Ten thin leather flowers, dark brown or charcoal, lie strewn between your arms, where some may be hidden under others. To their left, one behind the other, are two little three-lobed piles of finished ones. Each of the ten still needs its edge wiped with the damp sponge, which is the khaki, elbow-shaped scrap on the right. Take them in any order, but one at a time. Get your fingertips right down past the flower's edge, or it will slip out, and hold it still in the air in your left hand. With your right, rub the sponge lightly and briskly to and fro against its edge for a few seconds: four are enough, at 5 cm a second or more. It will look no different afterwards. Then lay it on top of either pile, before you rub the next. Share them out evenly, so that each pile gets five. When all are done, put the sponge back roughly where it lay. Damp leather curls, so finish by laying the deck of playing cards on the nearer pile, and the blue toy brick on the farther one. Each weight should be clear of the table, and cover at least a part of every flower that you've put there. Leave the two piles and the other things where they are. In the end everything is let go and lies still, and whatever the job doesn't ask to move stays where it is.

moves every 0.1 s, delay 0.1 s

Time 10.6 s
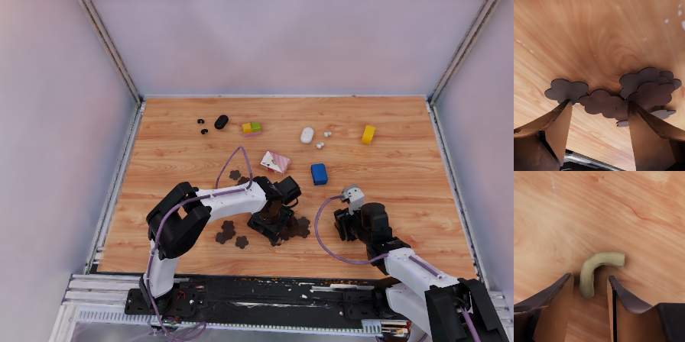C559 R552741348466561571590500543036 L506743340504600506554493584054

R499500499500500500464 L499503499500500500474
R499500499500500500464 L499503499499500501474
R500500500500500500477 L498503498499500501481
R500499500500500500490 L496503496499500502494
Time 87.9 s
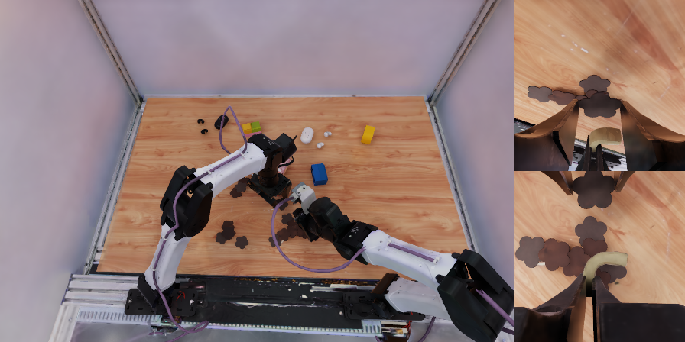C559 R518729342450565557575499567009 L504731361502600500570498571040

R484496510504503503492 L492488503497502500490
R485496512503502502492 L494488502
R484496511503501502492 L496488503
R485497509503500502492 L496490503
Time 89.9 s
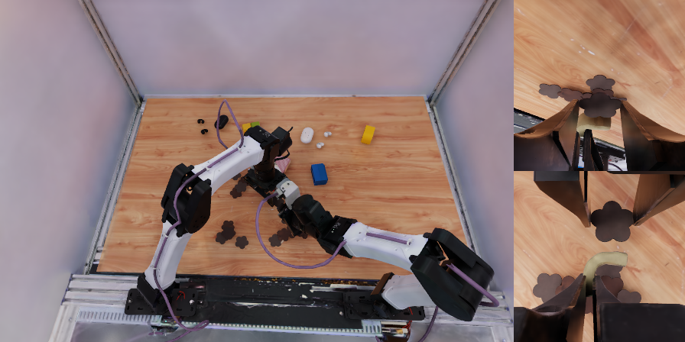C559 R508728347447560560574499567009 L501729362502600496572501569040

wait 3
L505502494501502500490
L511503488500505501490
R496502494499497499492 L511503487500505501490
R492501489499495499492 L510503487500504501490
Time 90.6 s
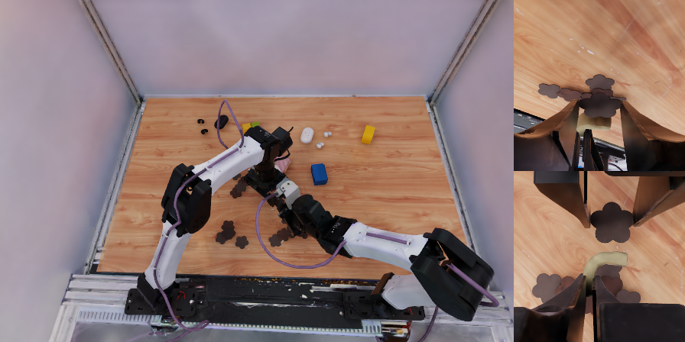C559 R508728347447560560574499567009 L502729362502600496573501569040

R501501500499500499492 L506502491500503500490
R513501513499505499492 L503500496
R509501510499504500492 L502500497
R502501502499500500492 L502500497
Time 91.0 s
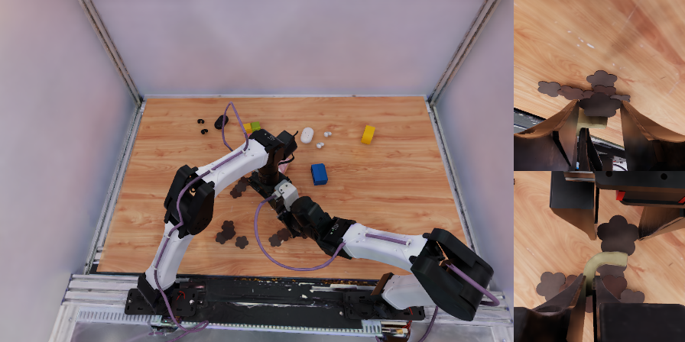C559 R508728347447560560574498567009 L504730360501600497574501567040

R492500492499496500492 L500499495
R488500487499494500492 L500500494
R498500498499498500492 L500500495
R511500512499504500492 L500500495
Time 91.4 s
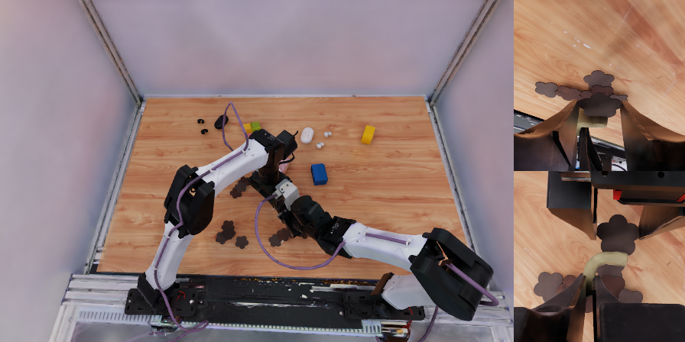C559 R507728346447561559573498568009 L504730360502600497574501567040

R510500511499504500492 L499500495
R503500503500501500492 L499500495
R493499493500496500492 L498500495
R488499488500494500492 L499499496
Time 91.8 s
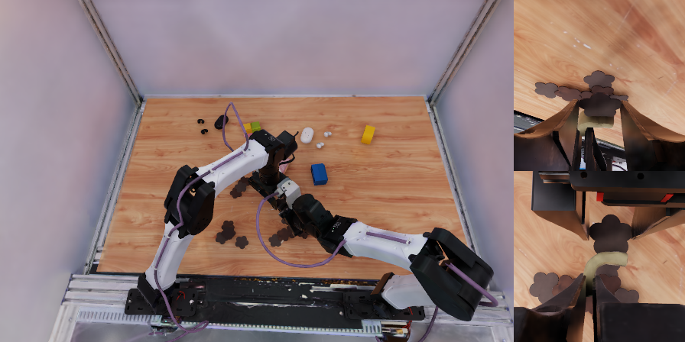C559 R508728347448561559575499567009 L504730360501600497574501567040

R498498500500499501492 L500498498
R510497513500505501492 L502497501
R507497511500504501492 L503497503
R500497503500500501492 L503497502
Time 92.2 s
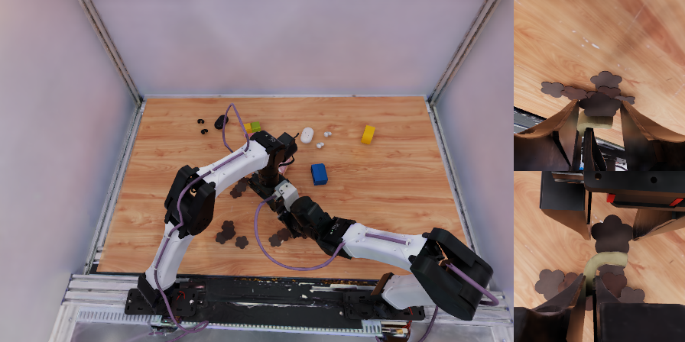C559 R508729346448562559574498567009 L504730359500600496575503566040

R492497494501496501492 L501496500
R488497490501495501492 L500496499
R498497501501499501492 L500496500
R509497513500504502492 L502497501
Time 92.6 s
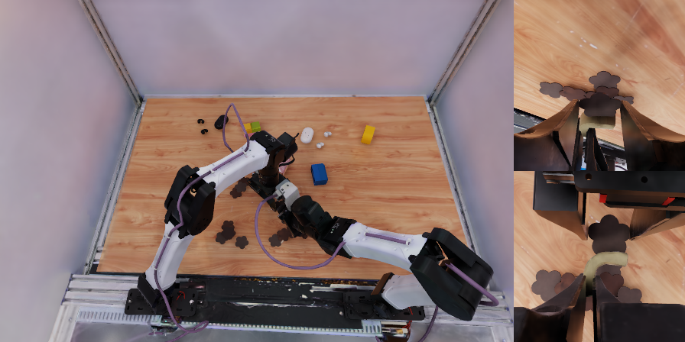C559 R508729346448562559574498567009 L504730359500600495575503566040

R507497511500503502492 L503497502
R500497503500500502492 L503497502
R492497494501497501492 L500497499
R488497489501495501492 L499497498
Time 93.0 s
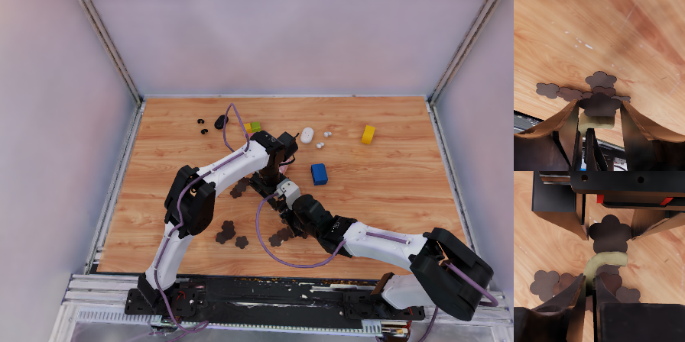C559 R509729347448562559574499567009 L504731360501600497575501566040

R498497501501499501492 L499497499
R510497513500504501492 L501497501
R507497511500503502492 L503497502
R499497503500500502492 L503497502
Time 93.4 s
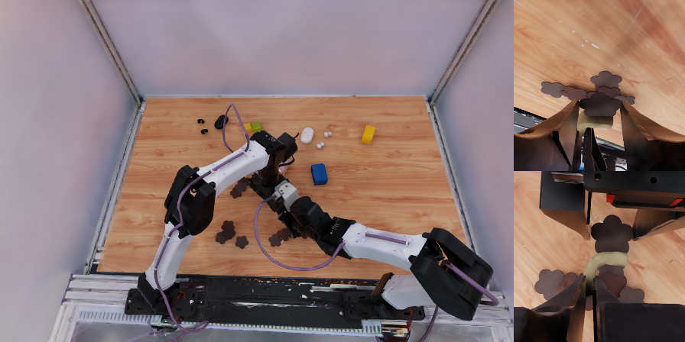C559 R508729347448562559574499567009 L504730359501600496575502566040

R492497494501497501492 L500497500
R488497489501495501492 L500498499
R498497501501499501492 L500498499
R510497513500504501492 L502498501
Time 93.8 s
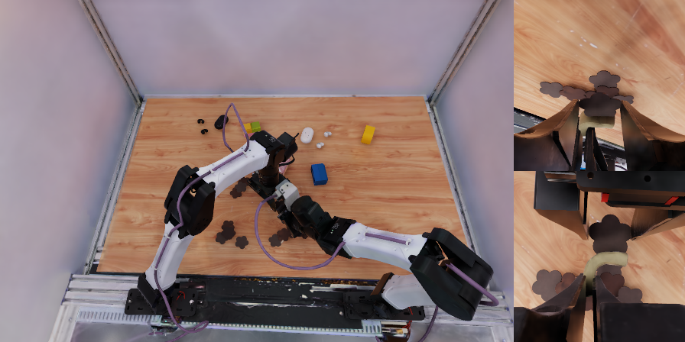C559 R507729346448562559573497568009 L503730359500600495575503566040

R507497511500503502492 L503499502
R500497503500500502492 L503499502
R492497494501497501492
R488497489501495501492 L499500498
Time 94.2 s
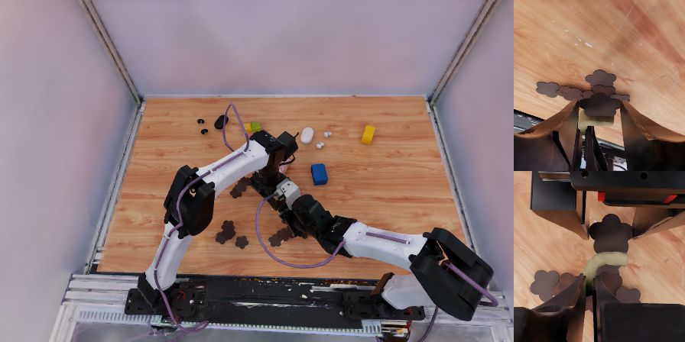C559 R509729347448562559574499567009 L504730360501600497575501566040

R498497501501499501492
R510497513500504502492
R507497511500503502492 L502500502
R500497503500500502492 L502500502
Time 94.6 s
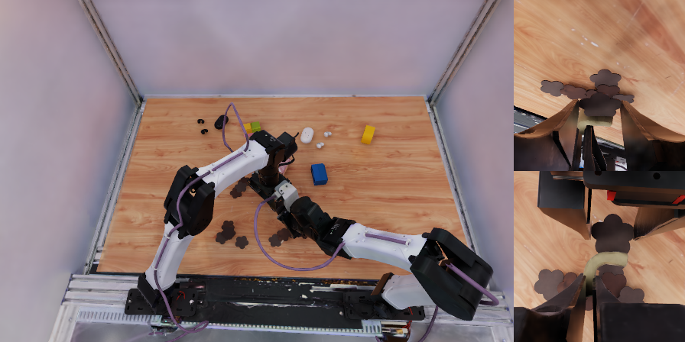C559 R508729347448562559574499567009 L504730360502600497575501567040

R492497494501497501492
R488497489501495501492 L498500498
R498497501501499501492 L498500498
R510497513500504502492
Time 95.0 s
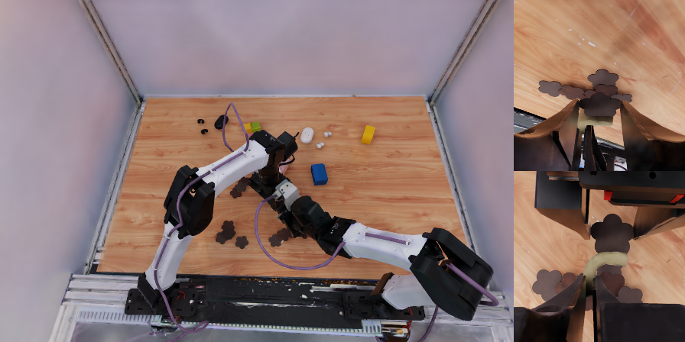C559 R508729346448562559574498567009 L504730359500600496575502566040

R507497511500503502492 L502501502
R500497503500500502492 L502500502
R492497494501497501492
R488497490501495501492 L498501498
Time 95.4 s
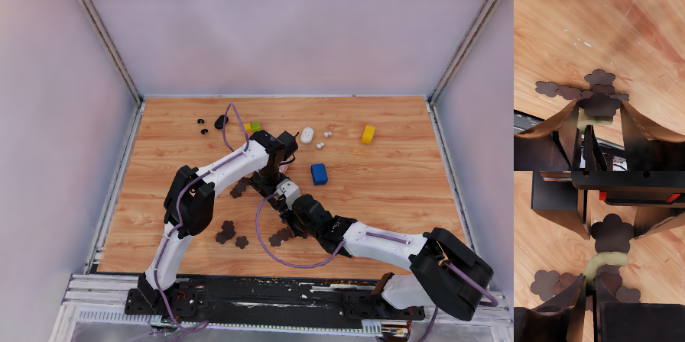C559 R509729347448562559574499567009 L505730360502600497575501567040

R495497497501498501492 L498500498
R502497504500501501492 L501501500
R507497510500503502492 L502501502
R509497512500504502492 L502501502
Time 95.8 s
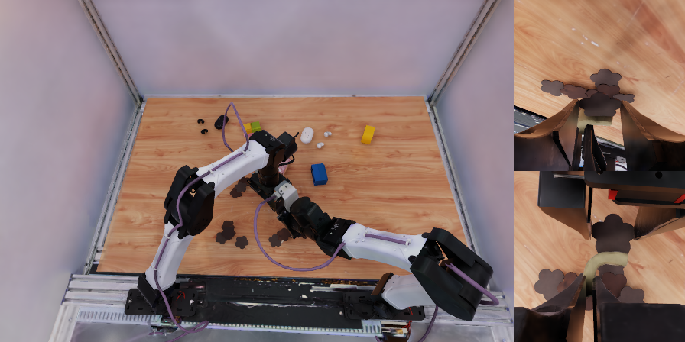C559 R508729346448562559574498568009 L504730359500600496575503566040

R509497512500504502492 L502501502
R505497508500502501492
R501497504501500501492 L498501498
R498497500 L497501497
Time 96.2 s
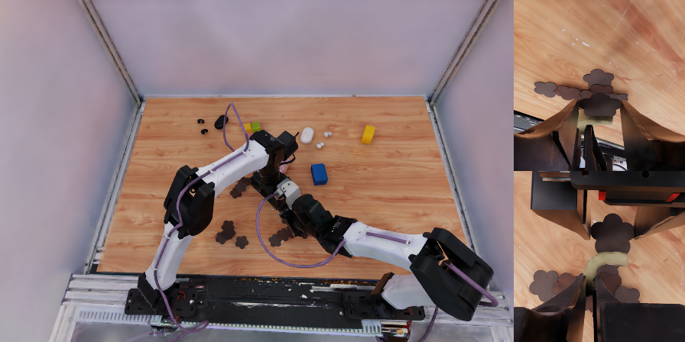C559 R509729347448562559575499566009 L505730360502600498575500566040

R495497498501498501492 L497501497
R496497498 L497500497
R497497500 L497500497
R498497501 L498501498
R499497501
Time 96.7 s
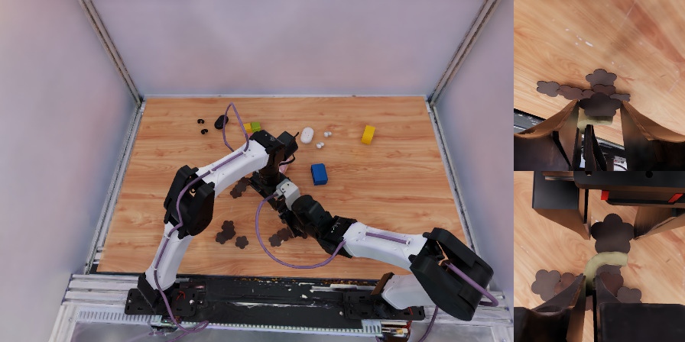C559 R508729347448562559574499567009 L504730360501600497575501566040

R499497502
R499497502
R499497502
R499497502
R499497502
R499497501
R499497501
R499497501
R499497501
R499497501
R499497501
R499498501
R499498502
R499498501
R499498501
R499498501
R499498501
R499498501
R499498501
R499498501
R499498501
R499498501
R510496502501502501492 L489501505501501501490
R521495504501504501492 L478501511502502501490
R533494504501505501492 L467502520502503501490
R544498503499506499492 L462503529504505501490
R547512495495504495492 L460503540507504501490
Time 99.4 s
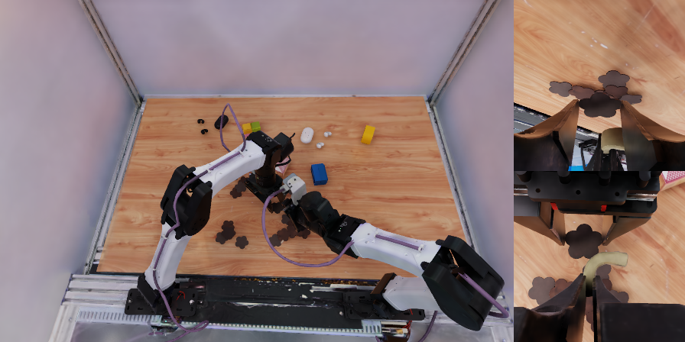C559 R512721351447554565577499564009 L500730358501600493576504565040

R548523488491502492492 L458504545509504501490
R550529483488501491492 L459504546510505501490
R551532481486501491492 L460504548511506501490
R550531480486501491492 L459505550511506502490
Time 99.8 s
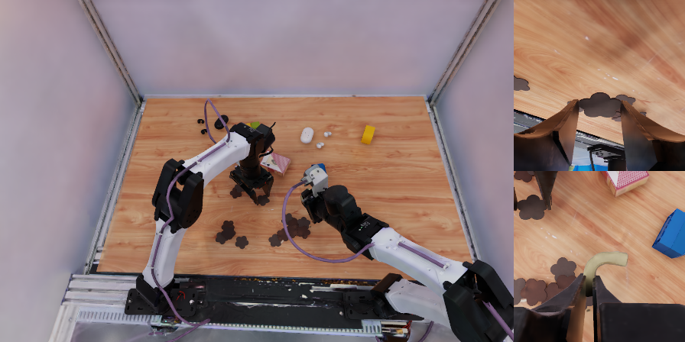C559 R527716355452548573582497557009 L488731367502600492578504563040

R546532479485500492492 L460508550511505503490
R541534477484499492492 L463509548511505503490
R532536475483498493492 L470510544511504503490
R525537474483497494492 L477517540511505504490
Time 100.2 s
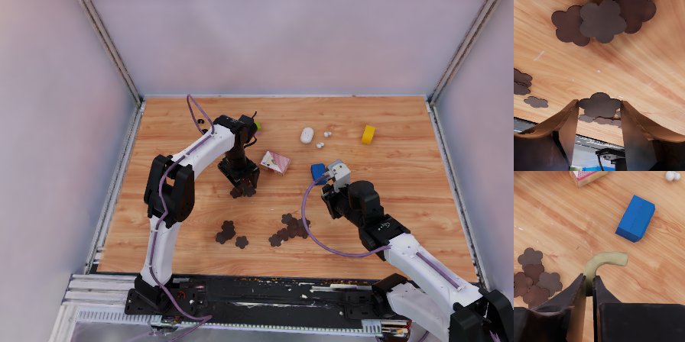C559 R538714357457548576585495552009 L479731374503600494579502561040

R521536474483497495492 L481523535510504504490
R519536475484498496492 L484526533510504505490
R517534476484499496492 L484528530509502505490
R513534476484498497492 L483528527508501506490
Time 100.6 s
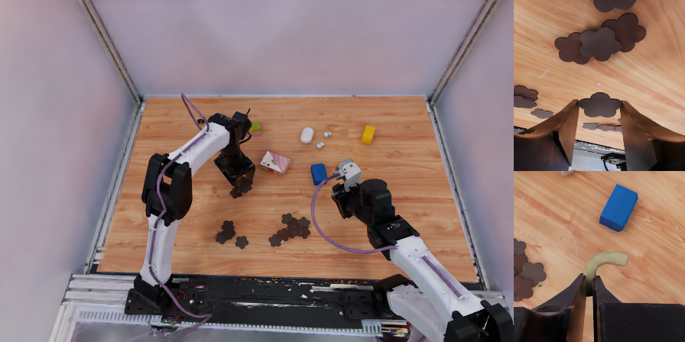C559 R545714357459550577586493551009 L477732377504600497582498557040

R511534476484498497492 L482529525507501506490
R508533476484498498492 L484529523506500506490
R503532476485498498492 L485529522506500506490
R500532476485497499492 L485526521506499506490
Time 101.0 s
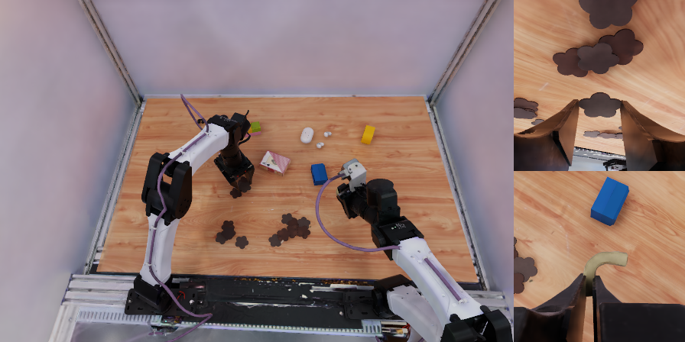C559 R548714357460551577586492550009 L476735379504600498583497556040

R500532477485497499492 L485525520505499506490
R501533477484498499492 L486523520506499506490
R500533477484498499492 L486522520505499506490
R501531479485499499492 L486521519505499506490
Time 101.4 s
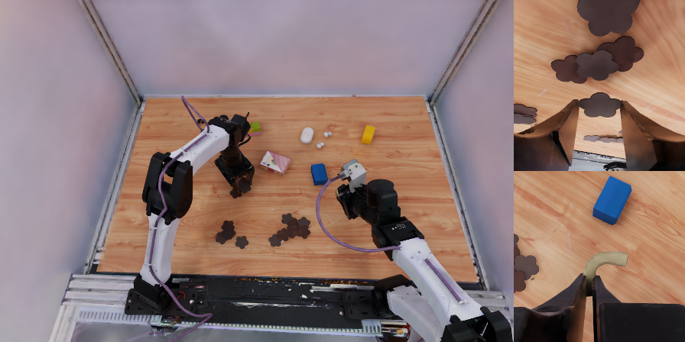C559 R548715356459552575586493551009 L476736379504600499583497556040

R502525483488499499492 L485520519505499506490
R501517488491500499492 L486519519505499506490
R501509493495500499492 L486519519505499506490
R501503497 L487517517505498506490
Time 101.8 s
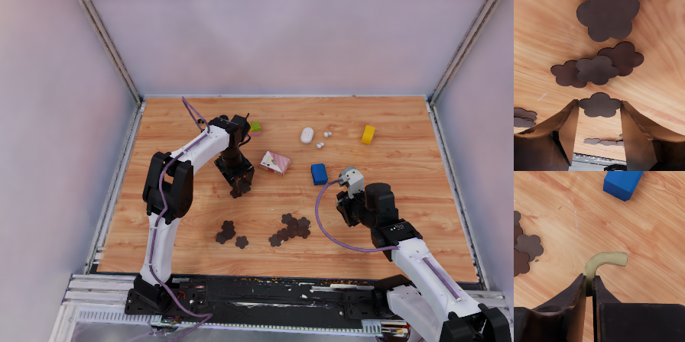C559 R548722351459560569585498553009 L475739380503600499583498556040

L490511514504499504490
L495503509504500502490
R499498502 L499499504
R500498502
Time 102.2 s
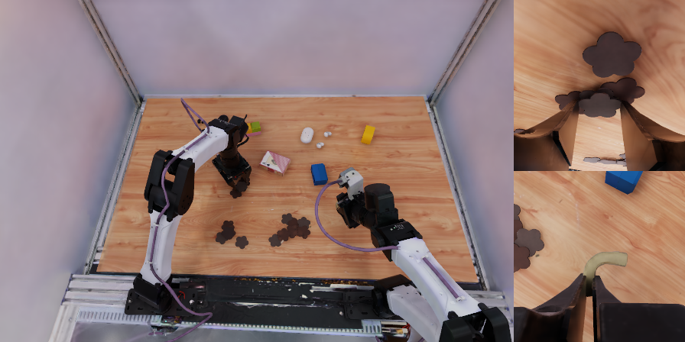C559 R548722351459561568585498553009 L472742384499600503583499556040

R500498502 L501498498
R501498503 L501498497
R500498502 L501498497
R500498502 L502497497
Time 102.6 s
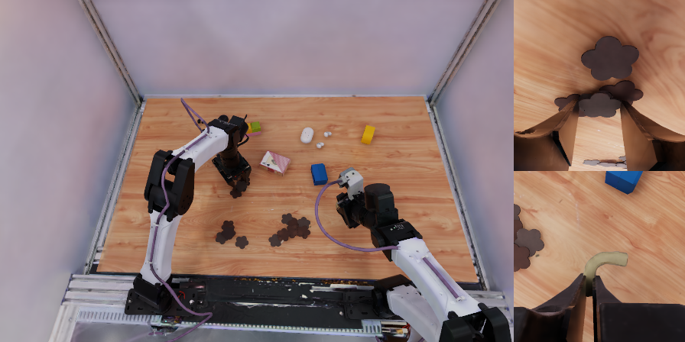C559 R548722351459561568585498553009 L472742384499600504583499556040

R500498502 L501497498
R500498502 L502497498
R500498502 L502497499
R500498502 L502497499
R501498502 L501497500
R501498502 L501497500
R501499502 L501497501
L501498500
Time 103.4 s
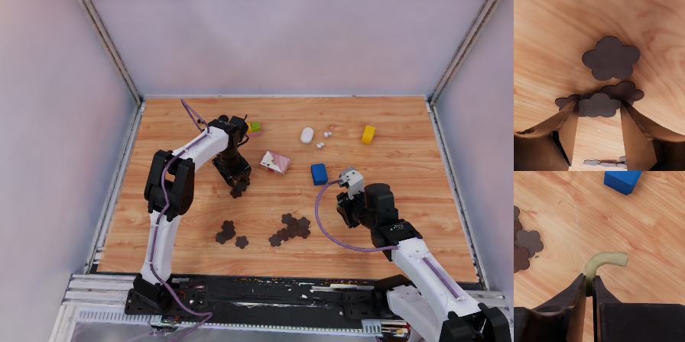C559 R549722351460561568585498552009 L472743384499600504583499556040

L501498501
L501498501
L501497501
L501497501
L501497501500499500514
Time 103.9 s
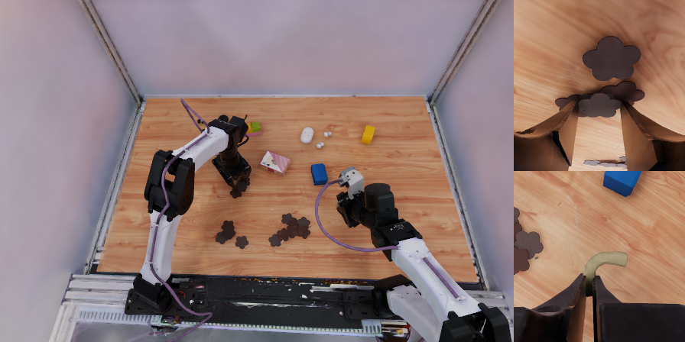C559 R549722351460561569585498552009 L472743384499600503583499556040

L501498501500499500514
L501497501501499500512
L500498501
L500498501
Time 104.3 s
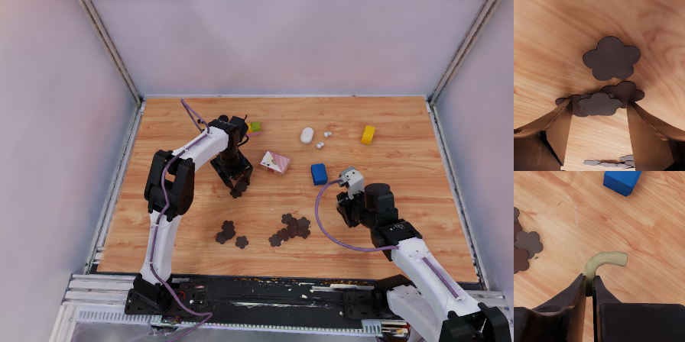C559 R549722351460561568585498552009 L472742384499600504583499556052

L500498501
L500498501
L501487500500501500500
L501476500
L509470489500508500500
L518468480500513499500
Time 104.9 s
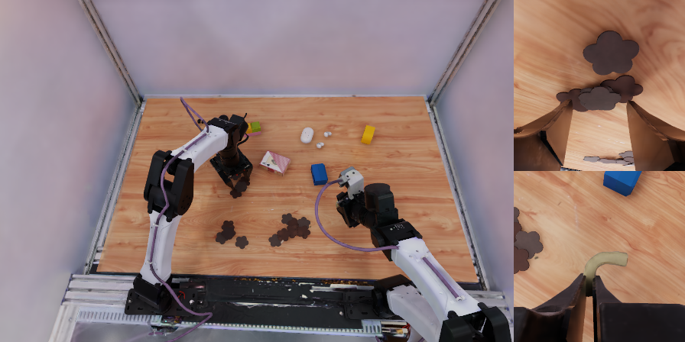C559 R549722351460561568585498552009 L472738385499600504583498556052

L521474473499516500500
L527484465498519500500
L528493462497519500500
L526498462497518500500
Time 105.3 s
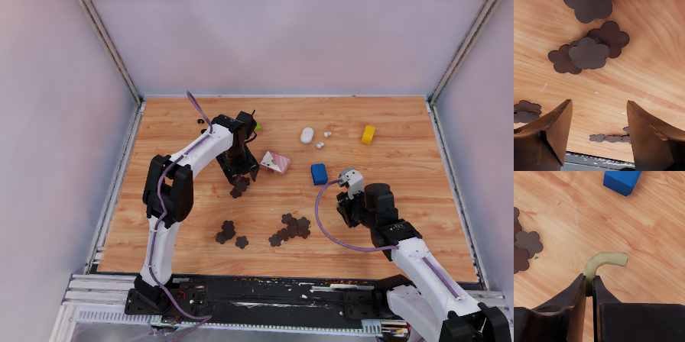C559 R549722351460561568585498552009 L479731379501600506589497545052

L526501459497519501500
L527503459497519501500
L527504461497519501500
L528505462498519500500
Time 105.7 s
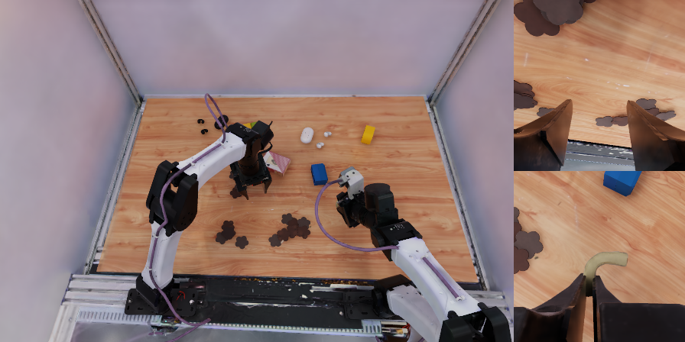C559 R549722351460561568585498552009 L490729366502600505596497527052

L528505462498519500500
L526505463498518500500
L528505463498518500500
L527506463498518500500
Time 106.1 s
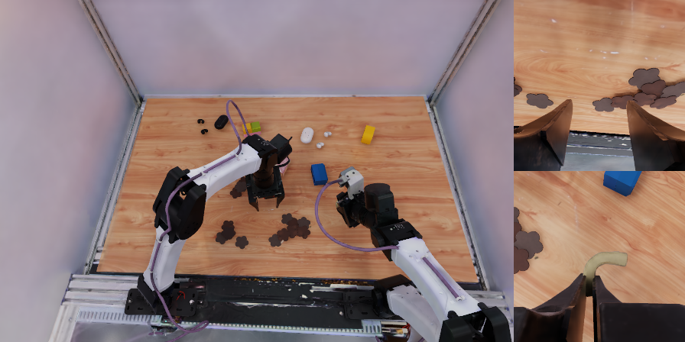C559 R549722351460561568585498552009 L497730356502600504599498513052

L525506465498517500500
L518507474498513500500
L515510480498513500500
L512514484498513500500
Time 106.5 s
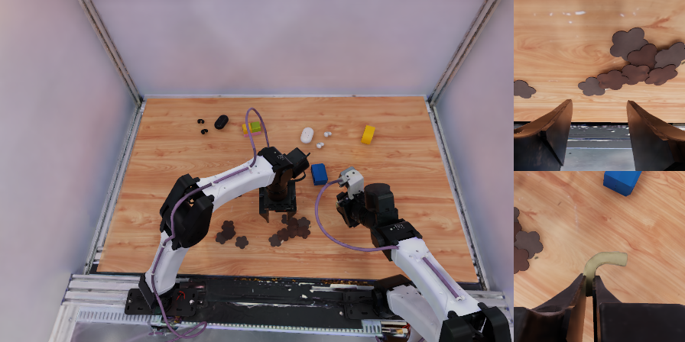C559 R549722351460561568585498552009 L505730346503600503600497498052

L512516485499514500500
L513518485499514500500
L510518488498511501500
L505521492498508501500
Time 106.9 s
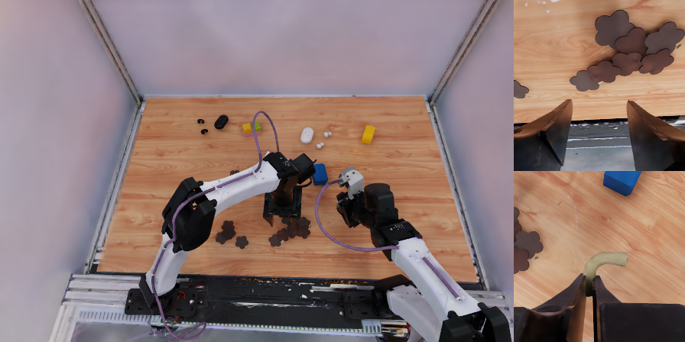C559 R549722351460561568585498552009 L508730342505600503599495487052

L502524496497505502500
L501527497497504502500
L500528497497504503500
L499531496497503503500
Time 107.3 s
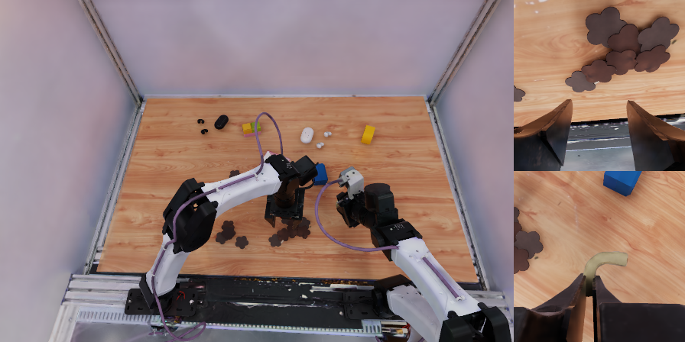C559 R549722351460561568585498552009 L509730342506600503599494485052

L499530496497503503500
L499528496497503503500
L500524497497503503500
L500523497497503503500
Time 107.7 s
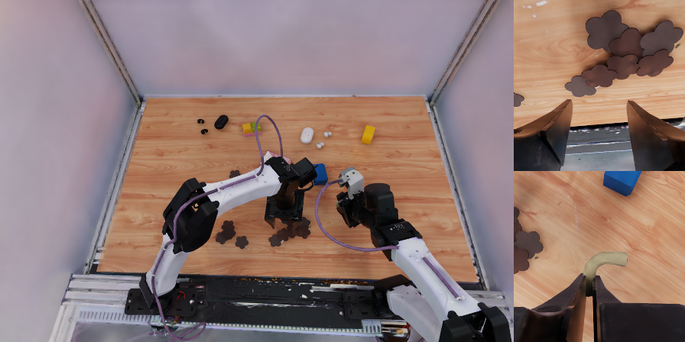C559 R549722351460561568585498552009 L509732342506600504599494485052

L499523496497503504500
L499523496497503504500
L499521496497503503500
L499513496498502502500
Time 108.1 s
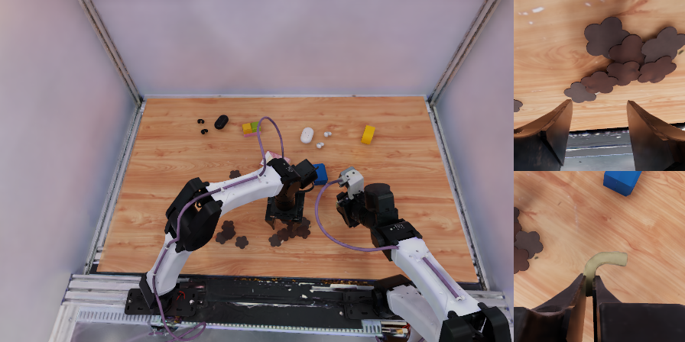C559 R549722351460561568585498552009 L509736342505600502599496484052

L500504497
L502498499
L501497500
L500497500
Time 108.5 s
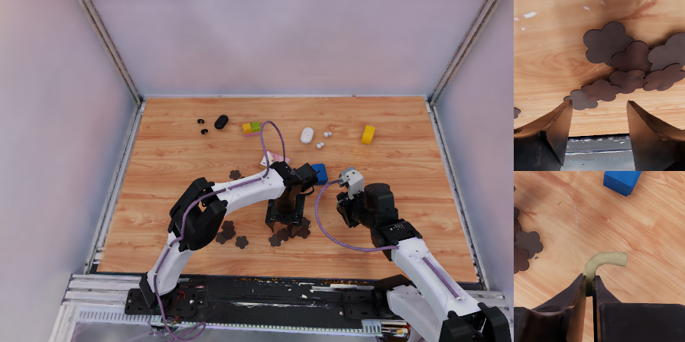C559 R549722351460561568585498552009 L509739341503600501598497482052

L500497500
L500498501
L500498501
L500498501
L500498501
L500498500
L500498501
L500498500
L500498500
L500498501
L500498501
L500498501
L501498501
L501498501
L501501499
L501505498499500501500
L501505498
L500507498
L500510498
L501512498
L500513498
L500515497
L499516497
L498517496
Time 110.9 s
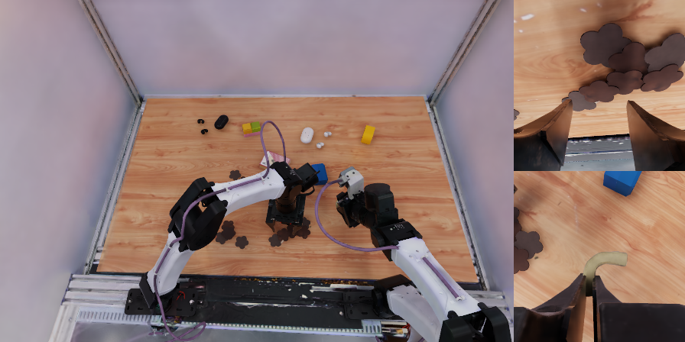C559 R549722351460561568585498552009 L509739341504600501598496482052

L498517496
L498516496
L498516496
L497516496
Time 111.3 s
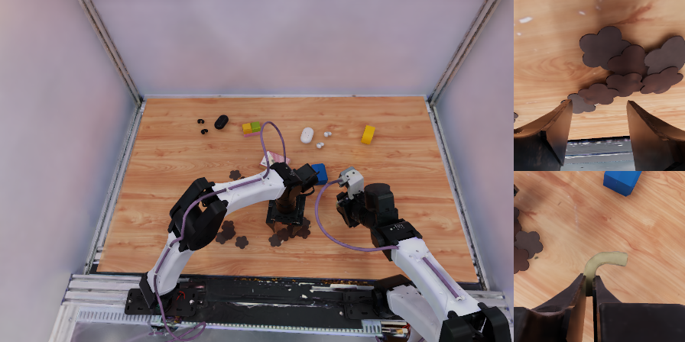C559 R549722351460561568585498552009 L509739341505600502598496482052

L497516496
L497515496498500502500
L497515496498500502500
L497513496
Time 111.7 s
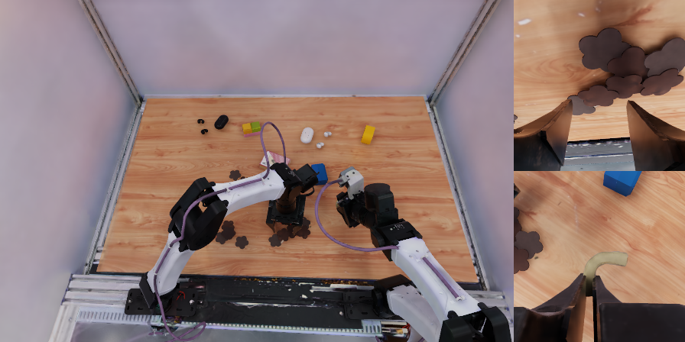C559 R549722351460561568585498552009 L509741341504600501598496482052

L499509497
L500504499
hold
hold
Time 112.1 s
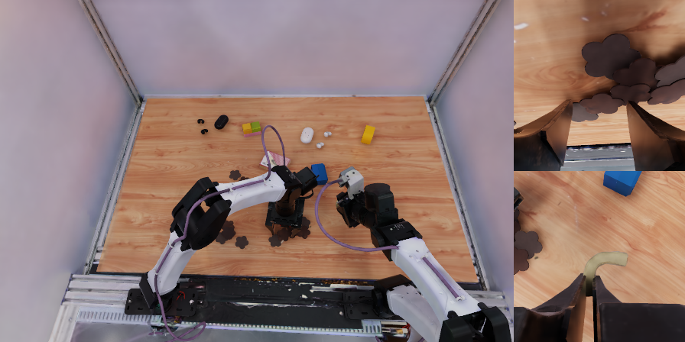C559 R549722351460561568585498552009 L508743340503600500598497482052

hold
L501502499
L501503499
L501503499
L501502499
L501502499
L501502499
L501502499
L501502499
L500502500
L500502500
L500502499500500500475
L501502499500500500475
L499502500500500501481
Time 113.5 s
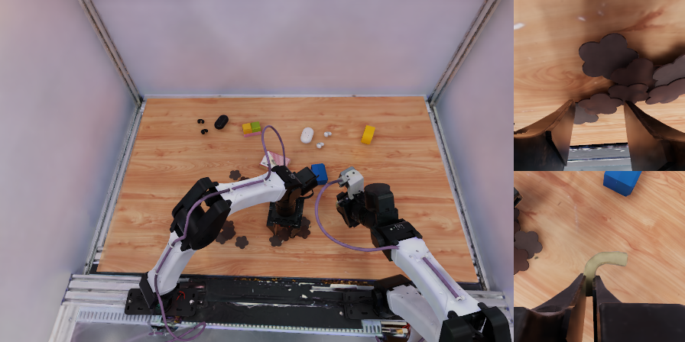C559 R549722351460561568585498552009 L509743340505600499598495482040

L497502501501500502488
L497502501501500502488
L497502501501500502488
L497490500
L497478500
L497474500500498502490
L499471501
